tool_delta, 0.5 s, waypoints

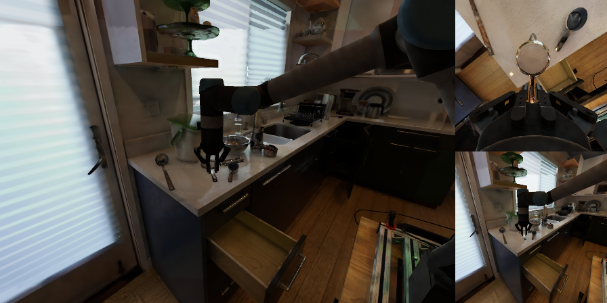R -50 301 591, 0 100 0, 97 0 23, 16. Camera 432, 1 37 93, 100 -2 0

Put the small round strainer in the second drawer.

R484531479500499515484
